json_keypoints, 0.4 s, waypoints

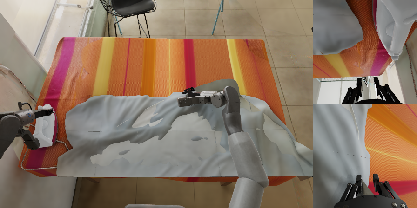R 693 -167 55, 47 54 -69, 75 17 64, 24. L 541 456 179, 59 1 -81, -4 100 -2, 24. Camera 130 -58 1013, 47 3 -88, 2 -100 -3
{"right": {"points": [636.2, -232.4, 138.3, 676.3, -170.7, 41.0, 709.0, -163.4, 68.9]}, "left": {"points": [470.4, 454.9, 276.6, 539.7, 478.6, 178.9, 541.6, 434.2, 179.7]}}

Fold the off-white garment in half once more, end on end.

{"right": {"points": [598.0, -267.0, 188.2, 642.9, -206.8, 91.9, 679.6, -208.7, 118.5]}, "left": {"points": [470.5, 453.9, 251.2, 539.7, 478.2, 153.6, 541.6, 433.2, 154.2]}}
